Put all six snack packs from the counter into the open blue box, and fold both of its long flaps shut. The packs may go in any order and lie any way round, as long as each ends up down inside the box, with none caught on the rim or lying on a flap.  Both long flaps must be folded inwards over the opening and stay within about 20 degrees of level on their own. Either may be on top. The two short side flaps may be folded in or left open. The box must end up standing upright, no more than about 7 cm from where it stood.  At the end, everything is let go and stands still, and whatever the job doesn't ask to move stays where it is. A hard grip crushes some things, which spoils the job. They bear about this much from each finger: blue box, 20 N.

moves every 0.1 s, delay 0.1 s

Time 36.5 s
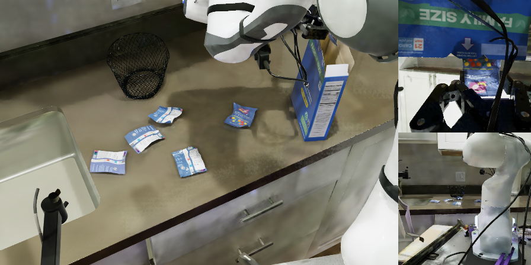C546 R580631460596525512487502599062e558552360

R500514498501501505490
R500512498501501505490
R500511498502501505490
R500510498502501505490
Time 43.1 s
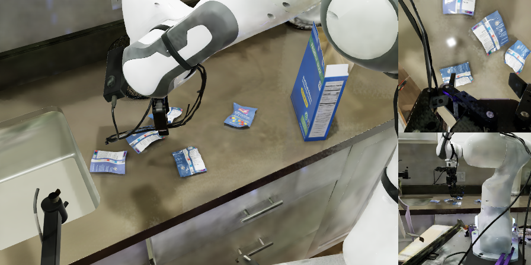C546 R480676425501600504495496600088e554550353

R464521487496500511500
R461521487496500513500
R458522486496500514500
R466520488496500511500
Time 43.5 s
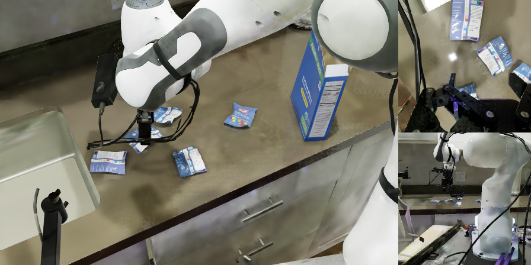C546 R468681420486599503497497600088e552552355

R470519490497500509500
R473517492497500508500
R475516493497500508500
R477515493497500507500
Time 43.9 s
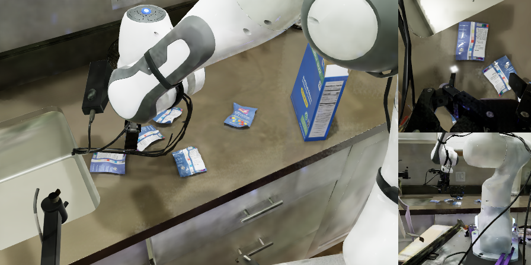C546 R461683418479598503497497600088e550553357

R481514495497500506500
R484513496497500504500
R486512497497500504500
R487512498497500504500
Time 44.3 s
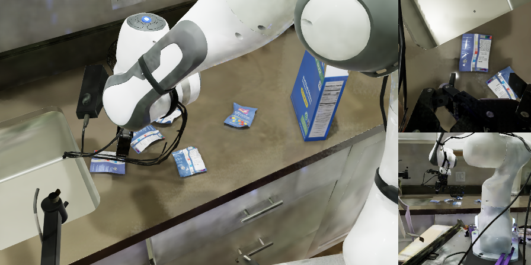C546 R456685416473596502498497600088e548555359

R487512498497500504500
R487512498497500504500
R490512498497500503500
R492511499497500502500
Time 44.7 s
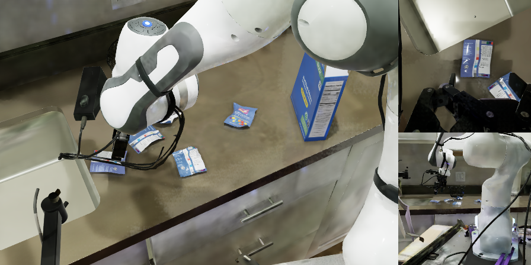C546 R453686415470595502498497600088e547555359

R495510500497500501500
R495509501497500500500
R496508501497500500500
R495508501497500500500
R495507501
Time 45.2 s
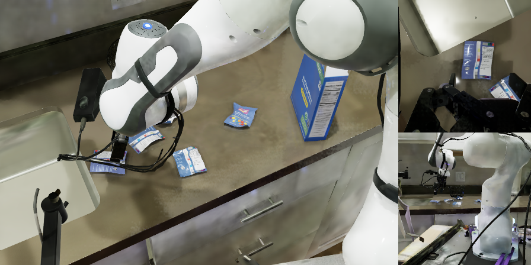C546 R453687415470595502498498600088e547556360

R495505501
R496503501
R498501500
hold
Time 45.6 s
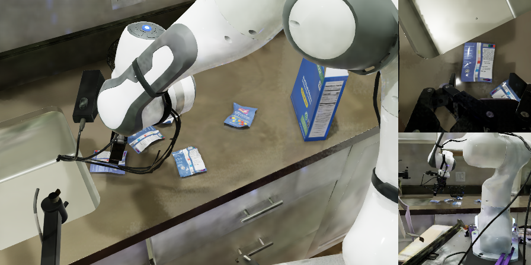C546 R452688415469595500498499600088e546557362

R501498499
R502498498
R502498499
R502499499
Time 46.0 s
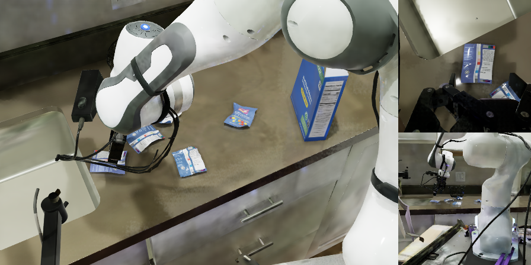C546 R451689415469595500498500600088e545557362

R502499499
R502498499
R502498499
R502498499
R502498499
R502498500
R502498499
R502499499
R502499499
R502500499
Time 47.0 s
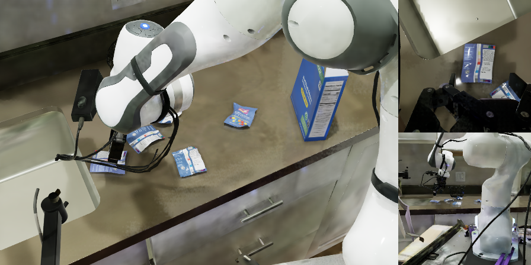C546 R451688415469595500498500600088e546557362

R502501499
R502501499
hold
hold
hold
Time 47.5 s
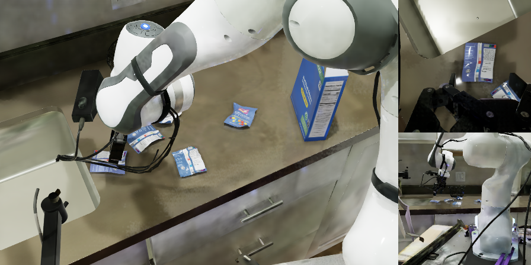C546 R452688415470595499498500600088e546557362

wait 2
R496511501500503501500
R492520501500506501500
R491521502500506501500
R487526503501507501500
R485528503501507501500
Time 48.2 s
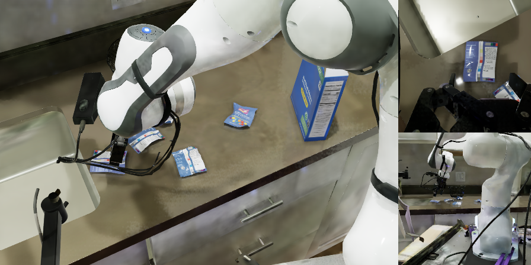C546 R452691414470595500501501600088e544558362

R484528504501508501500
R484525504501507501500
R485522506501505501500
R486519507501504501500
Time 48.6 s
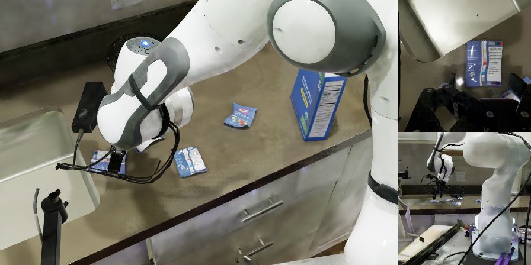C546 R451697413470595501505501600088e542560364

R487518508501503501500
R487518508501503501500
R488517507501503501500
R487516506502502501490
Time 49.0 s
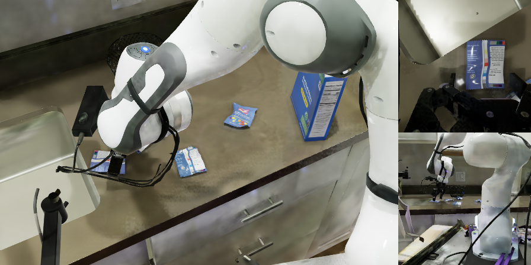C546 R451700413470595501506501600088e540562365

R488514506502502501490
R488512506502502501483
R488510506501502501492
R488509506501502501493
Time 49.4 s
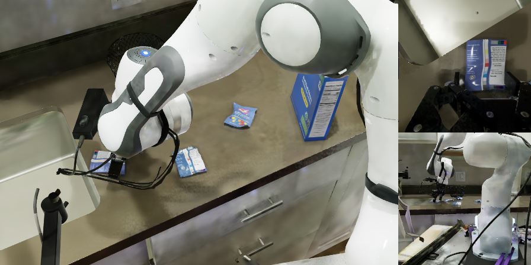C546 R451701413470595501506501600073e539563366

R488509506
R488509506
R490508505
R493507504
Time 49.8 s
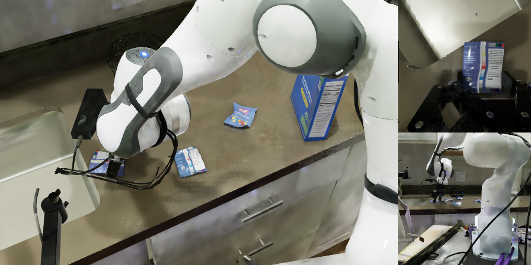C546 R449702414469595502507501600069e539564367

R496504502
R500504501
R502504500
R503504499500500499460
